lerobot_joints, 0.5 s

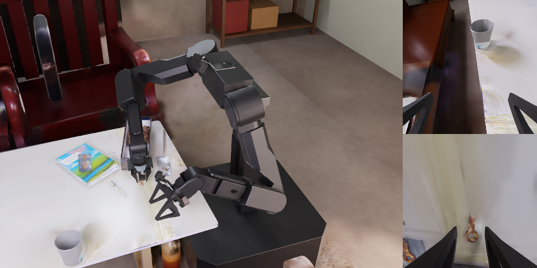R joints -67 23 111 -96 -63 1 64, 451 -55 24, -1 1 -100, 99 -11 -1, 36. L joints -11 -17 10 129 12 -2 -61, 465 299 183, 85 7 -53, -1 -99 -15, 99. Torso joints 220. Base. Camera 651 1352 1214, -26 -78 -56, -95 31 0
{"right_j1.pos": -66.6, "right_j2.pos": 23.0, "right_j3.pos": 110.7, "right_j4.pos": -95.9, "right_j5.pos": -62.8, "right_j6.pos": 0.9, "right_j7.pos": 63.9, "right_grip.pos": 36, "left_j1.pos": -11.5, "left_j2.pos": -17.1, "left_j3.pos": 10.1, "left_j4.pos": 129.0, "left_j5.pos": 12.3, "left_j6.pos": -1.7, "left_j7.pos": -60.9, "left_grip.pos": 99, "t1.pos": 220.0, "forward.pos": 0.0, "left.pos": 0.0, "turn_left.pos": 0.0}

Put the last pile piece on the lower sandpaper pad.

{"right_j1.pos": -65.7, "right_j2.pos": 22.6, "right_j3.pos": 111.2, "right_j4.pos": -94.4, "right_j5.pos": -62.2, "right_j6.pos": 1.2, "right_j7.pos": 63.0, "right_grip.pos": 36, "left_j1.pos": -11.5, "left_j2.pos": -17.1, "left_j3.pos": 10.1, "left_j4.pos": 129.0, "left_j5.pos": 12.3, "left_j6.pos": -1.7, "left_j7.pos": -60.9, "left_grip.pos": 99, "t1.pos": 220.0, "forward.pos": 0.0, "left.pos": 0.0, "turn_left.pos": 0.0}
